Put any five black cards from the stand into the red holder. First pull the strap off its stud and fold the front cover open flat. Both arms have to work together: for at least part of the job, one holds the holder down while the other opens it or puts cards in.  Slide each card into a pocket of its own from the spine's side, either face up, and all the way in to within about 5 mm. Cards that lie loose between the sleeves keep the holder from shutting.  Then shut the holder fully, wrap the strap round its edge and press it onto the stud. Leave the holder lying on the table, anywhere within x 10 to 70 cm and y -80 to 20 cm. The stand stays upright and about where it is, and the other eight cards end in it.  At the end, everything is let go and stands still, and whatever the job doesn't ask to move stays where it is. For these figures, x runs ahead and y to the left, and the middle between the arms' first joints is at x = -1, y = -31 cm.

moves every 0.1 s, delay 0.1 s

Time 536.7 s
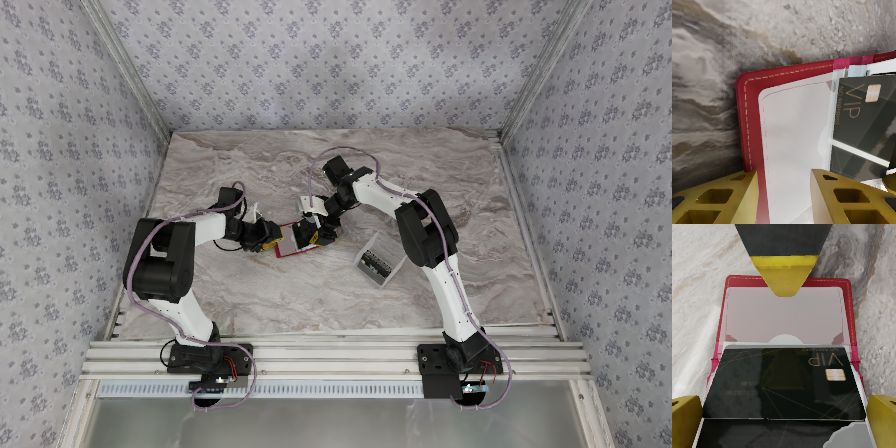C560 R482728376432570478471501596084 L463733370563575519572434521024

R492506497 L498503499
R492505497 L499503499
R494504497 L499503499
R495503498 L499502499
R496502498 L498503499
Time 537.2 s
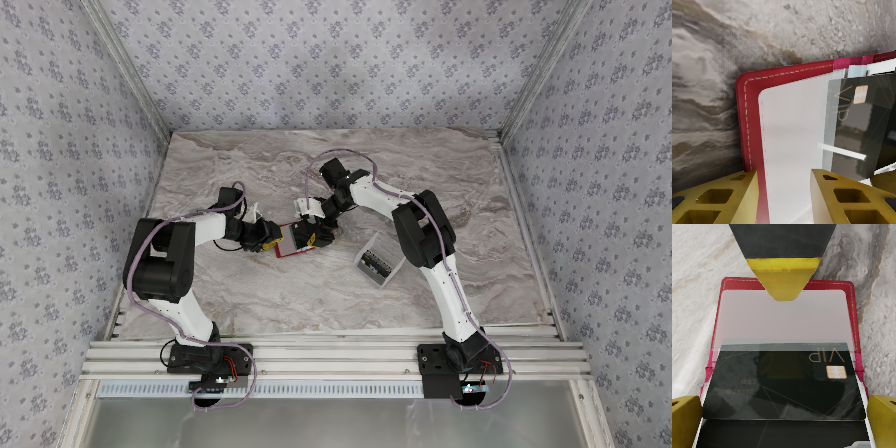C560 R480730376432570479471501596084 L463733370563575519572434521024

R497502498 L498503499
R497502498 L498503499
R497502498 L499503499
R497502498 L499503499
R498501499 L499503499
L498503499
L498503499
L498503499
L499503499
L499503499
L499503499
L498503499
R498501498 L498503499
R497501497500500502500 L498503499
R495501496 L499503499
R494502496499500503500 L499503499
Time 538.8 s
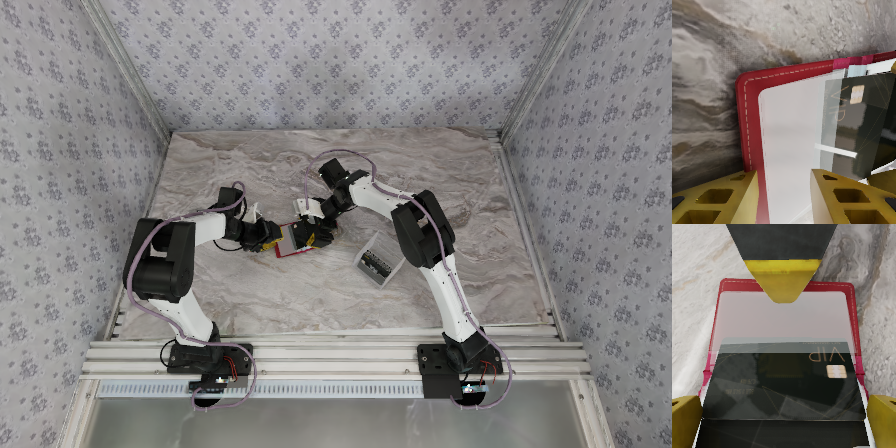C560 R479730376431569479471501596084 L463733370563575519572434521024

R493502495 L498502499
R491502495 L498503499
R490502494499499503500 L498503499
R488501494499499503500 L499503499
R488501494499499503500 L499503499
R488501494499499503500 L498503499
R488501494499499503500 L498503499
R488501494499499503500 L498503499
R488501494499499503500 L498503499
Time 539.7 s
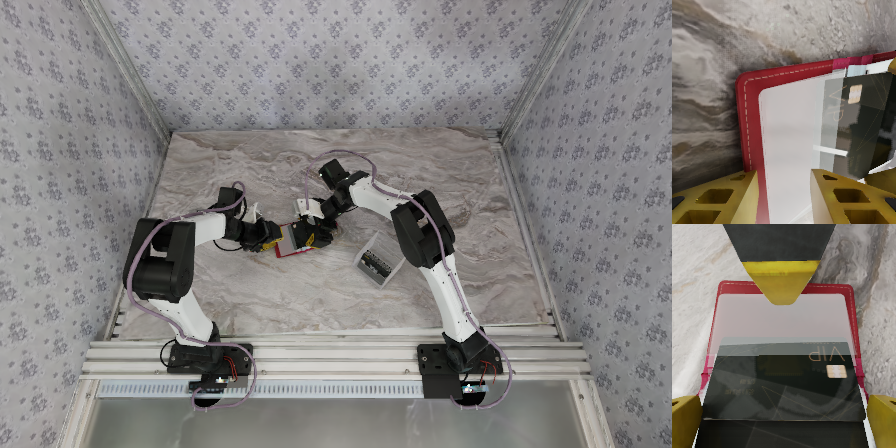C560 R479730376431569479472501596084 L463733370563575519572434521024

R489501494 L498503499
R489501494 L498503499
R489501494 L499503499
R489501494 L499503499
R489501494 L498503499
R489501494 L498503499
R489501494 L499503499
R489501494 L498503499
R489501494 L498503499
R489501494 L498503499
R493501495 L498503499
R495500496 L498503499
R498500497 L499503499
R500500498500499502500 L498503499
R502500498500499503500 L498503499
R504500498499499504500 L498503499
R505500498499499505500 L498503499
R506499499499500505500 L499503499
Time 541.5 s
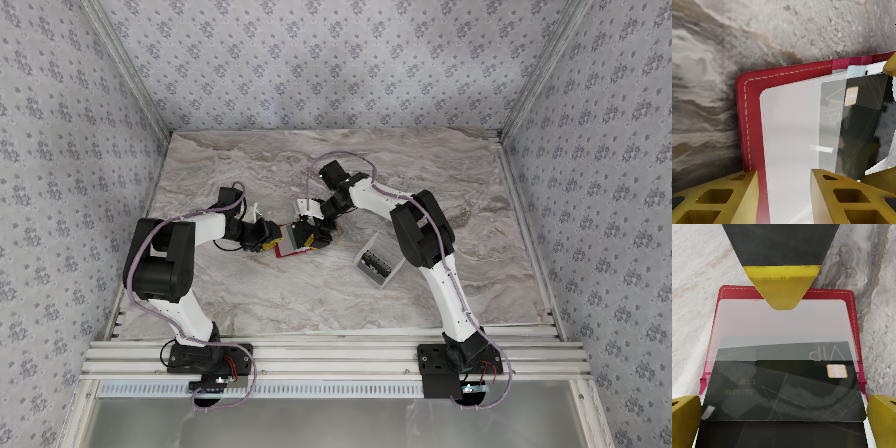C560 R478731375428566478471501596084 L463733370563575519572434521024

R507499500499500503500 L498503499
R508498501 L498503499
R508498501 L498503499
R508499501 L498503499
R509499501 L499503499
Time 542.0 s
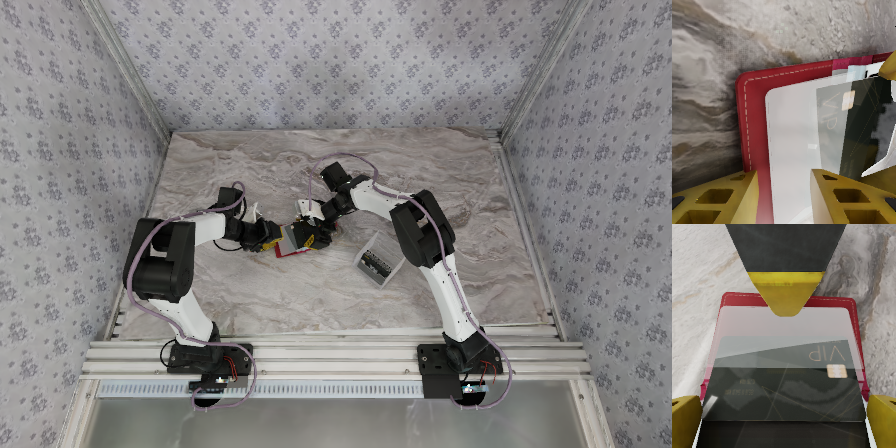C560 R478731375426563477470500596084 L463733370563575519572434521024

R508499501 L498503499
R507499500 L498503499
R506499500 L498503499
R506499500 L499503499
R506499500 L498503499
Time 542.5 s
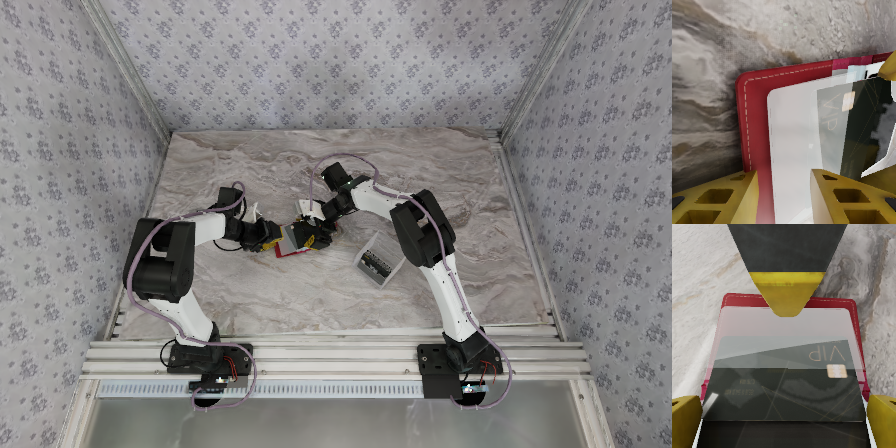C560 R478731375425562476470500595084 L463733370563575519572434521024

R506499500 L498503499
R505499500 L498503499
R504499500 L498503499
R502499499 L498503499
R501499499 L498503499
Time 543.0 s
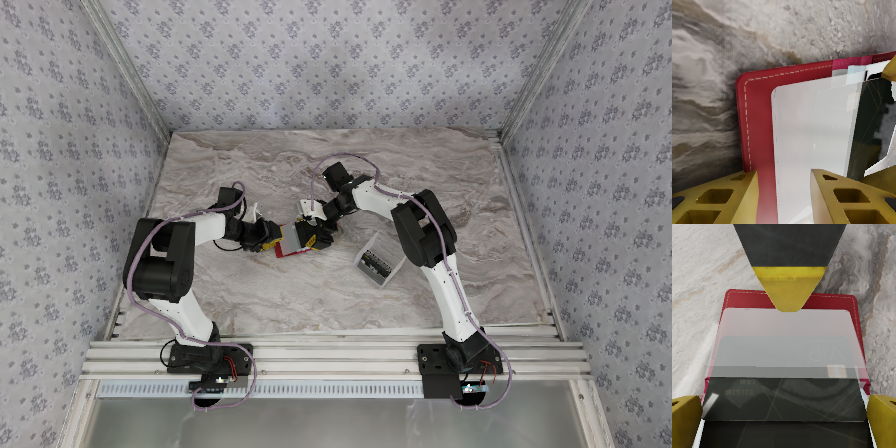C560 R479731375426563477470500595084 L463733370563575519572434521024

L498503499
L498503499
L498503499
L499503499
R499499499 L498503499
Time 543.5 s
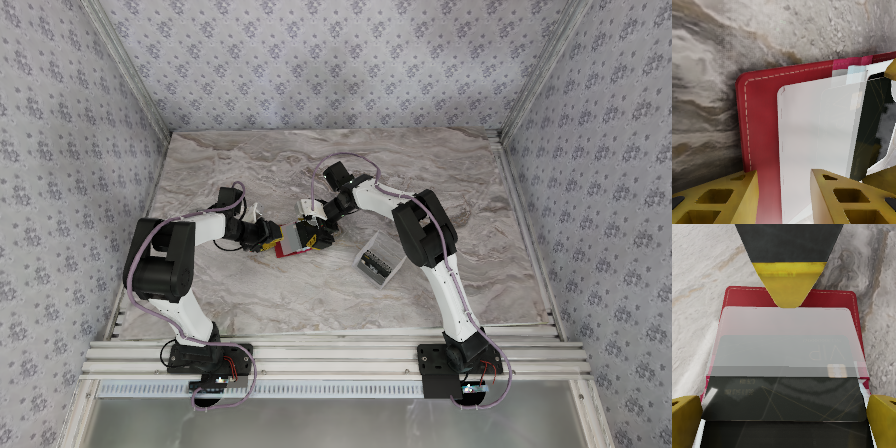C560 R480731375426563477471501596084 L463733370563575519572434521024

R499499499 L498503499
L498503499
R496499498 L499503499
R493500497 L498503499
R493500498501500500500 L498503499
R492500498 L498503499
R490500498501500499500 L498503499
R488500497 L499502499
R487500497501500498500 L499503499
R486500496 L498503499
R487500497 L498503499
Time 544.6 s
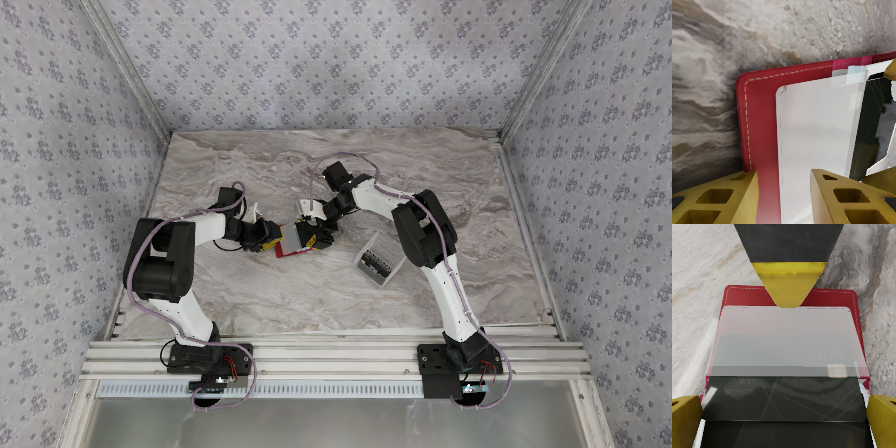C560 R479731375427565478471501596084 L463733370563575519572434521024

R488500497 L498502499
R488500498 L498503499
R488500498 L498502499
R488500497 L498502499
R489500498 L498503499
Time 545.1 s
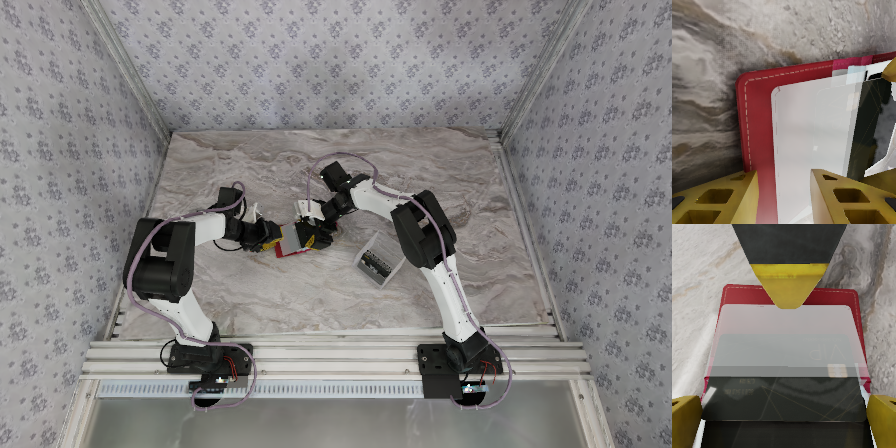C560 R479731375429567479471500596084 L463733370563575519572434521024

R491500499 L498503499
R492499499 L498502499
R494499500500499503500 L498502499
R495499500500499503500 L498503499
R495499500500499503500 L498503499
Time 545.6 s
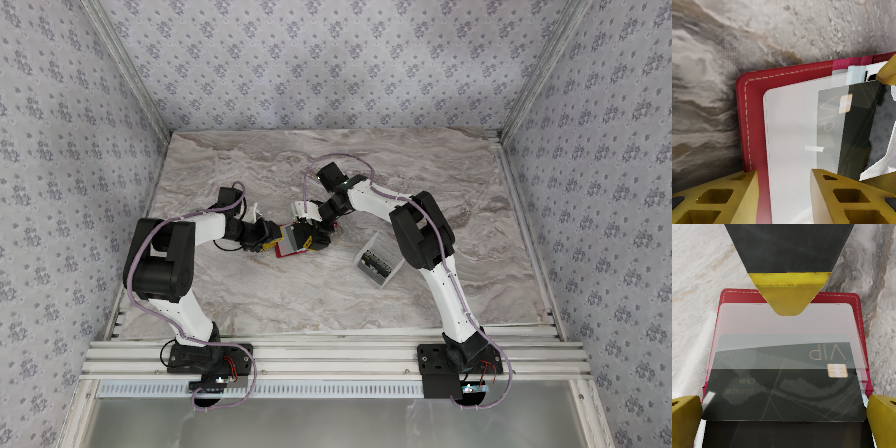C560 R478731374430568479472500596084 L463733370564575519572434521024

R495499500500499503500 L498503499
R496499500500499503500 L498503499
R497499501 L498503499
R498499501 L498503499
L498503499
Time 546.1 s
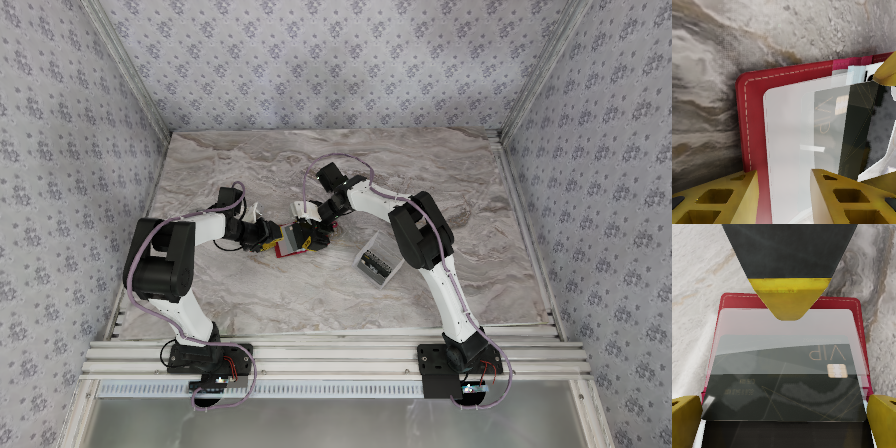C560 R477731374429567478471500596084 L463733370564575519572434521024

L498502499
L498503499
R501499501 L498503499
R501499501 L498503499
L498503499
L498503499
L498503499
L498503499
R499499501 L498503499
R498499500 L498503499
R496500500500500501500 L498503499
R493500499 L498503499
R492501498500500502500 L498503499
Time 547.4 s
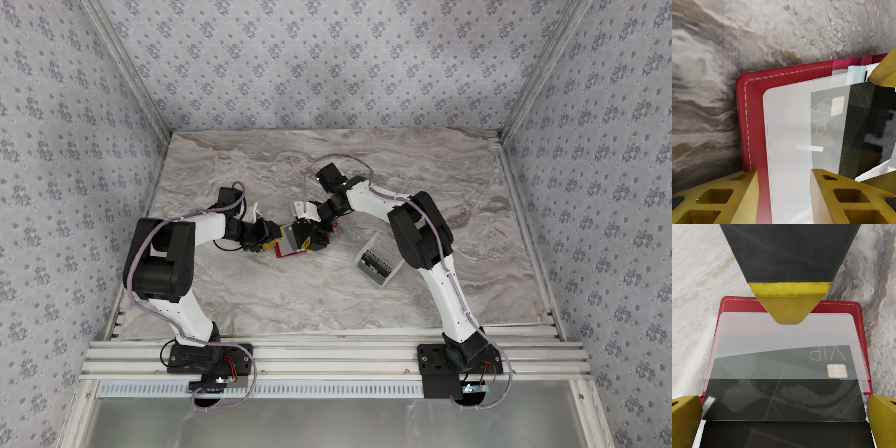C560 R476731374428566478471500596084 L463733370564575519572434521024

R490502498499500503500 L498503499
R490501498499500504500 L498503499
R490501498499500504500 L498502499
R492500498499500503500 L498503499
R494500499 L498503499
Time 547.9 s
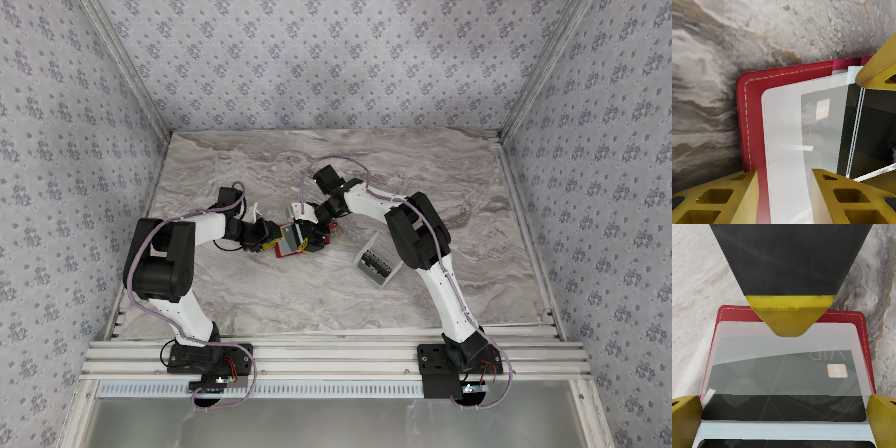C560 R473732373427564477471501596084 L463733370564575519572434521024

R496499499 L498503499
R497499500 L499502499
R497499500 L498502499
R497498500 L498502499
R498499500 L499502499
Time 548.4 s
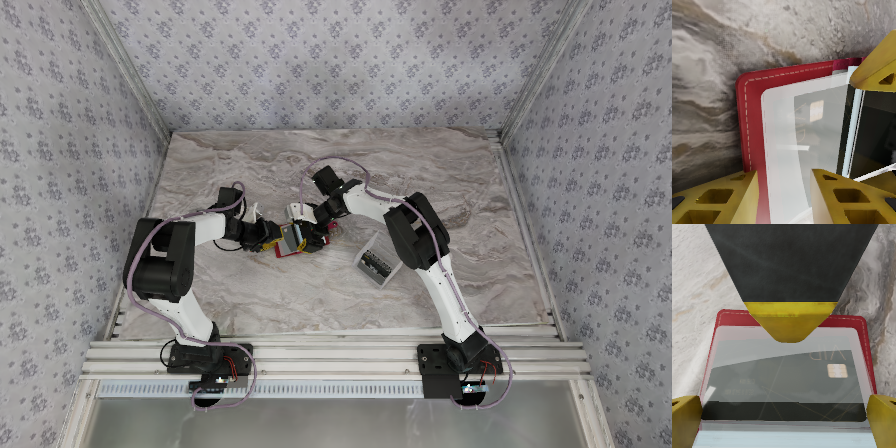C560 R473732373427564477470501596084 L463733370564575519572434521024

R498498500 L499502499
R499498500 L498502499
L499502499
L499502499
L498502499
R499498500 L499502499
L499502499
L499502499
L499502499
R499499500500500501514 L499502499
R499499500500500501509 L499502499
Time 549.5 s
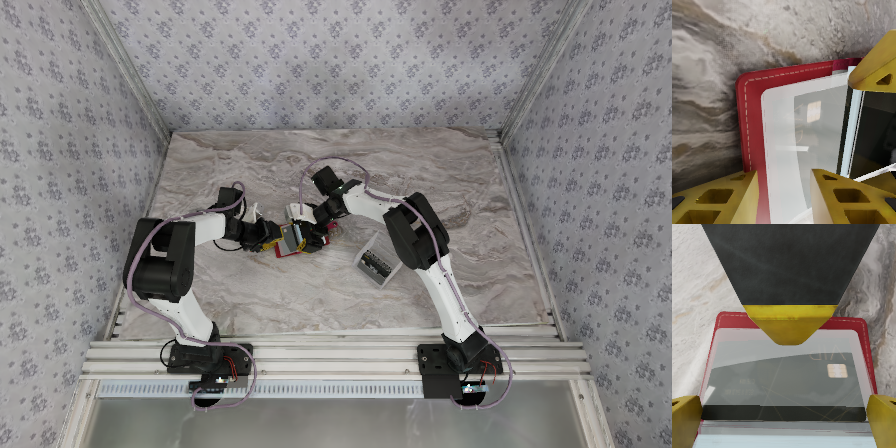C560 R472732373426563477471501596085 L463733370564575519572434521024

R500499501501500501506 L499502499
R504502503 L499502499
R506502505 L499502499
R505501505 L499502499
R505498506 L499502499
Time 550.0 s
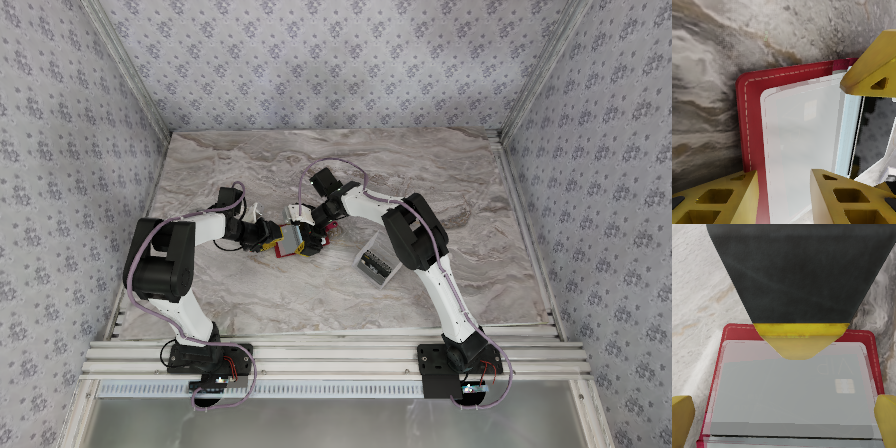C560 R471732371425561475470502595092 L463733370564575519572434521024

R506495505 L499502499
R510490506 L499502499
R514484507 L499502499
R524479510 L498498498
R532474511 L497494498
R540472514501501501500 L497491497
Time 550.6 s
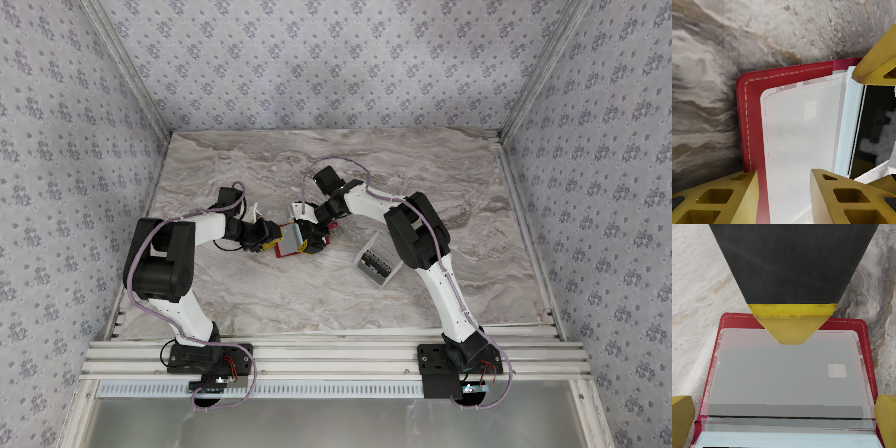C560 R475731374425562476470501596092 L463733370564575519572434521024

R542473514500502503500 L497487498
R537476510500501505500 L496485498
R524479503500499504500 L496485498
R517482499501497504495 L495481498
R515484498501497504495 L494479498
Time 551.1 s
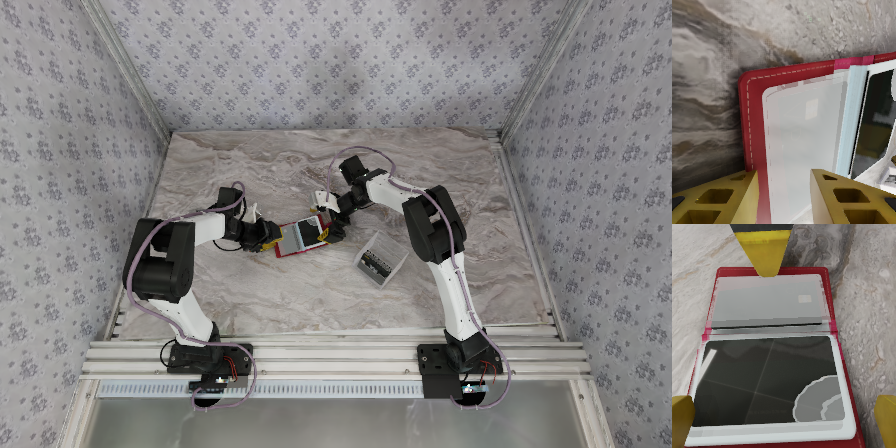C560 R488729380423560479475502597091 L462733370563575519572434521024

R515486498501497504492 L494477498
R513486498501498503492 L496476499
R510488499501499503492 L494476501
R506491497500498502492 L493475503504501498500
R504492496501498502492 L492473505505501497500
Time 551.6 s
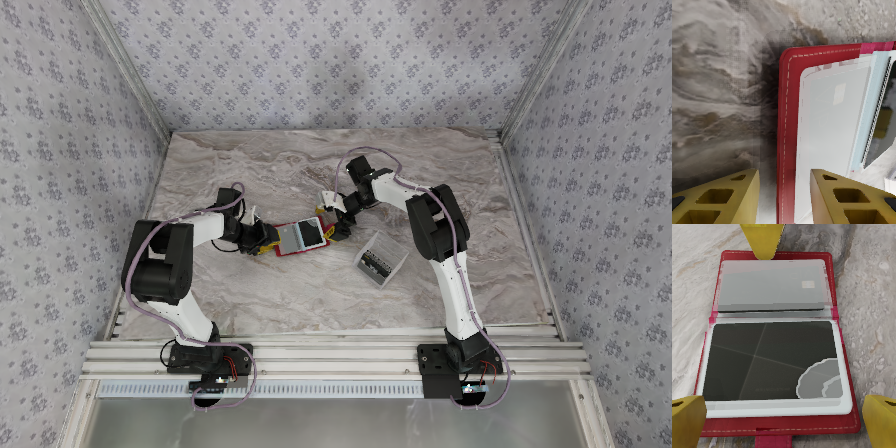C560 R491730380422558478473501596077 L460734367560579515575438525024

R503492498501499502492 L493473506506501497500
R504493498501499501492 L498471507507501494527
R503492499501499501492 L504470509509502491527
R503490500501499501492 L503473508508501492515
R503490500501499502492 L501478507506501494500
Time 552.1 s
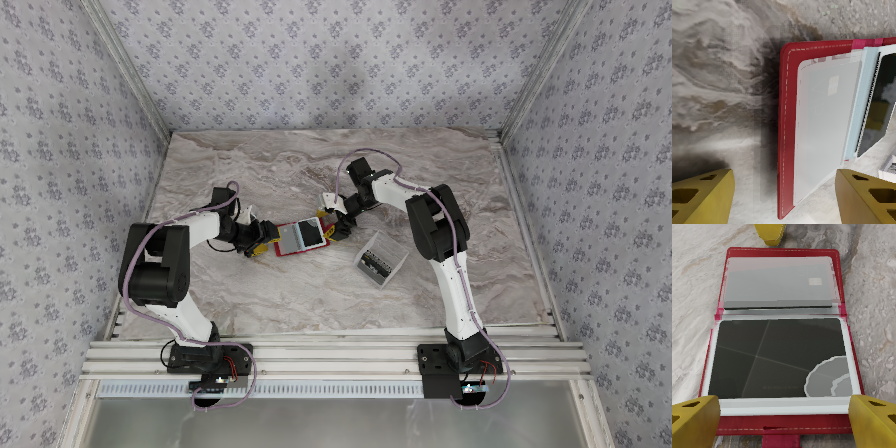C560 R492730380422558477473501596064 L459732367562577516573436524049

R502490500501499502492 L502479506506501494500
R502490500501500502492 L503479505506501494500
R502491500501500501492 L503479505506501494500
R502491500501500501492 L503479505506501494500
R501491500501500501492 L504479505505502495500
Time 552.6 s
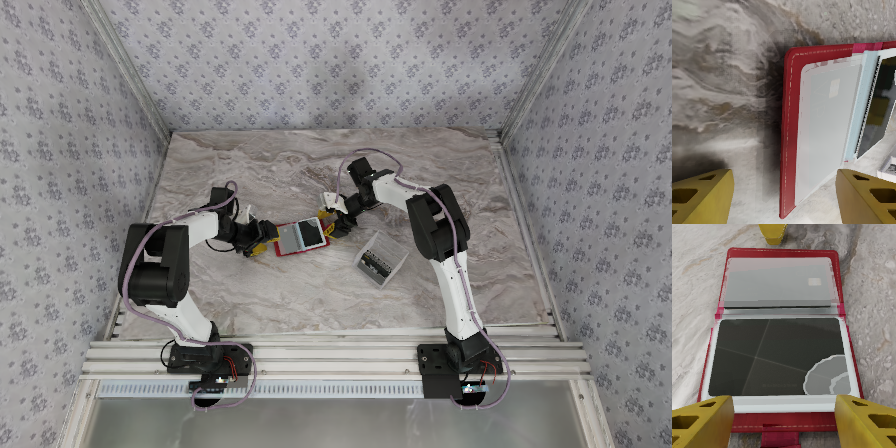C560 R492730380421557477473500596048 L458731368563576517572435524050

R501493499500500500492 L504483504504502496500
R500496498500500500492 L504489503503501497500
R501499498499500499492 L502493504
R500501498499500499495 L501495504
L500497503
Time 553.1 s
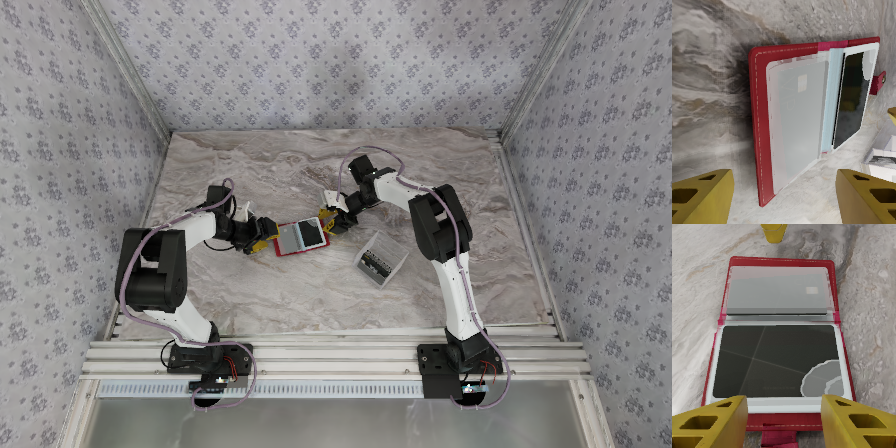C560 R492727380421557478473500596036 L459727368566573518570432521050

L500498503
L499498503
L499498503
hold
hold
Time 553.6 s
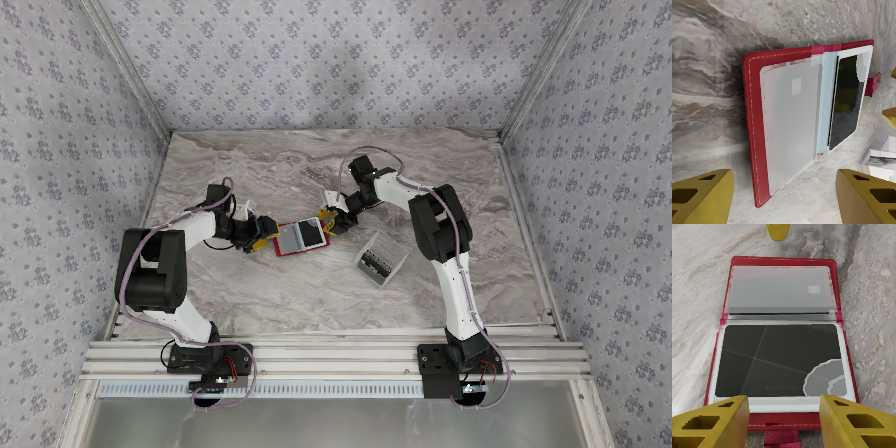C560 R492727380421557477473500596035 L459726369566573519570431520050

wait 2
R503504501499500503500 L500505500
R505507501498500506500 L500509501
R504509500498500508500 L501512500
R503511502498500510500 L501515501
R500511503500499510500 L503517501
R497512504500499509500 L504520500
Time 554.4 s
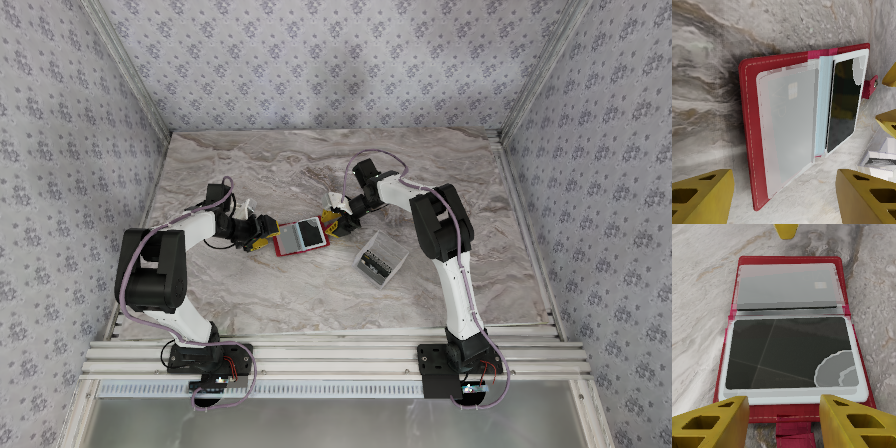C560 R494729379418552476473502596035 L459726369566572520570431519050

R498515503500499506500 L506521498497500501500
R499519502499500504500 L507522497496500501500
R500522501 L509520496496500501500
R501523501 L510519497496500501500
R501522501 L508518497497500501500
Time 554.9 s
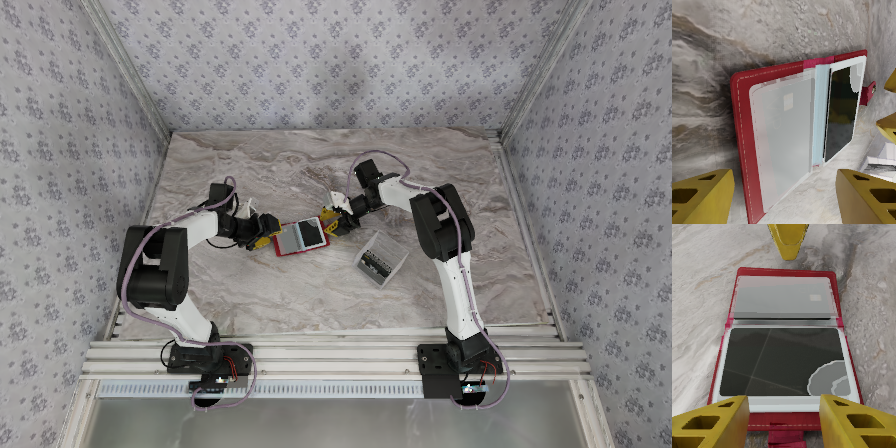C560 R493728379415548477472498596035 L461727371567571521569430519050

R501523501 L508518498497500502500
R501523500 L509517499497499502500
R501523500497500500500 L508517499497499502500
R502522500497500500500 L505517499497499502500
R502522500497500500500 L501517499497499502500
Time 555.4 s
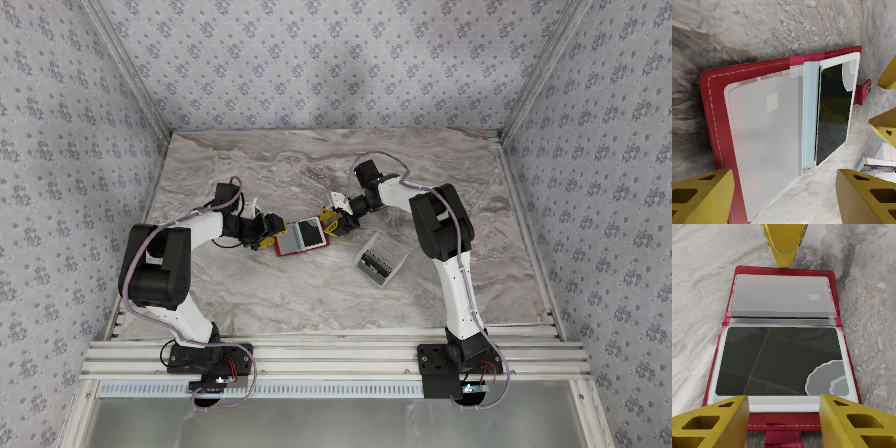C560 R493728379415548477472497596035 L464727371567571520569430519050

R501521500497500500500 L500517499497499502500
R501521500497500500500 L501517498498499502500
R502518500 L501517499498499502500
R501509501 L501515498498500502500
L500511496
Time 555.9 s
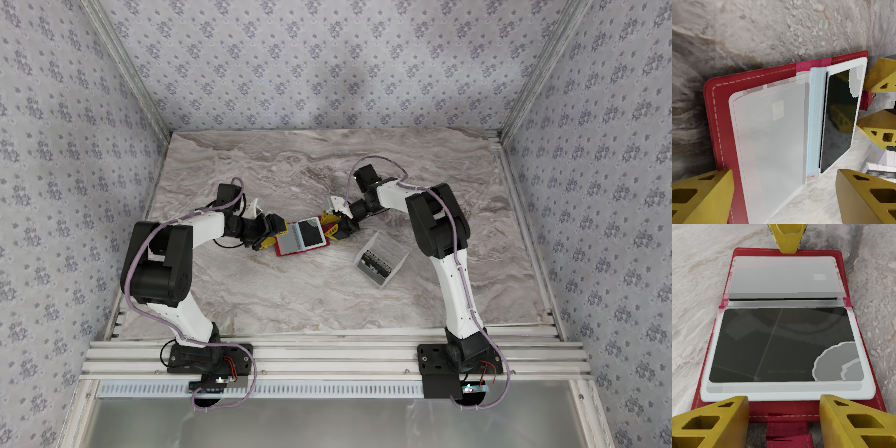C560 R494734379415547475473501596035 L465730372566572520569431520050

L499507496
L499505496
L499505496
L499505496
L499504496
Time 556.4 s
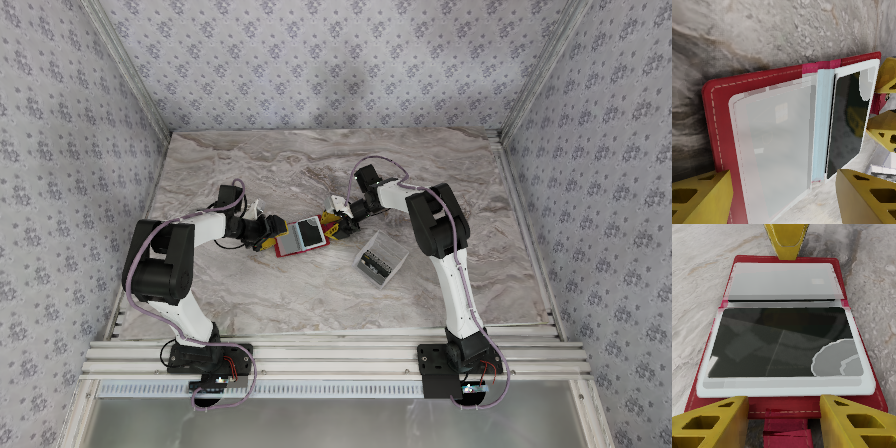C560 R493733379415546475472500596035 L465730372566572521569430520050

L499504496
L500504496
L499504496
L499504496
L500503496
L500503496
L500503496
L500503497
L500502497
L500502498
L500502498
L500502497
L500502497
L500502498
L500502498
L500502498
L500502498
L500502498
L497501496498500501500
L494499494498500502500
L491499493498500504500
L488499492497500505500
L486499492497500506500
L485501491496500508500
L485502491495499509500
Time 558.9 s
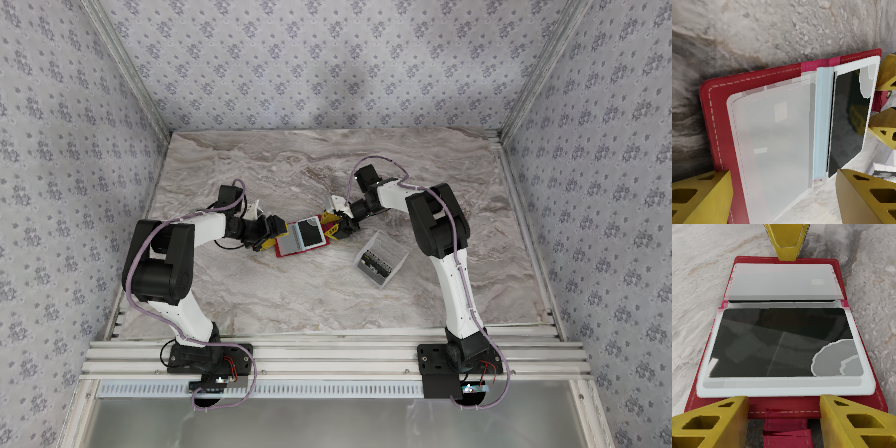C560 R493733379415546475472500596035 L465730371566572520570431517050

L486504491494498509500
L487505492494498508500
L488506493495498508500
L488506493495497508500
L488506493495497507500
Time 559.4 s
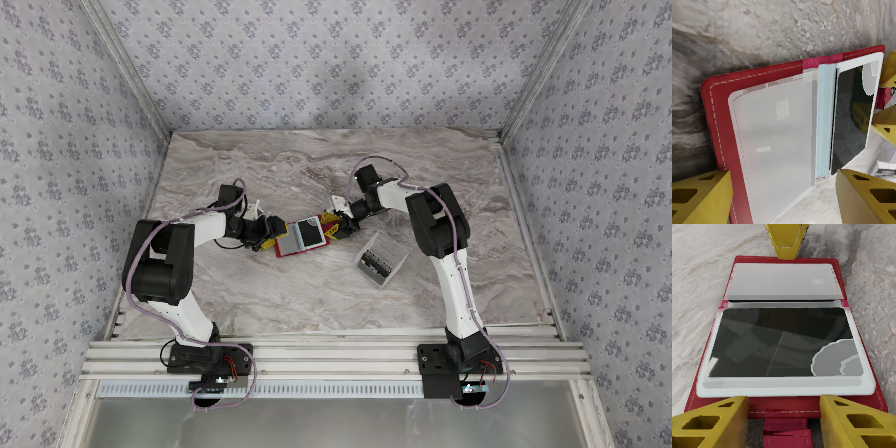C560 R493733379415546475472500596035 L464731371566573519571432517050

L487506494495497507500
L487506494495497507500
L487506494495497507500
L487506494495497507500
L487506494495497507500
L487506494495497507500
L487506494495497507500
L487506494495497507500
L487506494495497507500
L487506494495497507500
L487506494495497507500
L487506494495497507500
L492501495496497504500
L497496497496497502500
L496492496496497503500
L494487496496497504500
L490486495495497506500
L486486494495497507500
L485490494496497506500
R499498499 L486493496498498504500
R499497498 L488493497499498503500
